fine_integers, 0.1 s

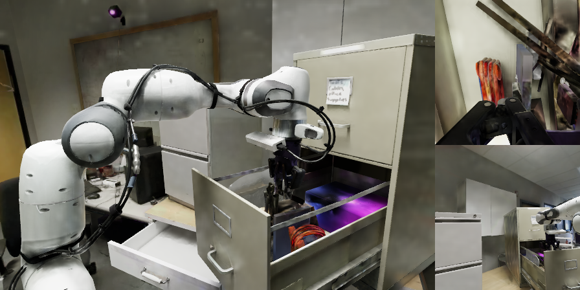R 470 -333 361, -7 4 -100, 59 81 -1, 38. Camera -190 -546 674, 81 53 -23, 54 -84 -4
46963,-33320,36100,-9513,-29117,-300,3835

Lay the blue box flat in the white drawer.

48638,-34895,36737,-9441,-29253,-346,3813
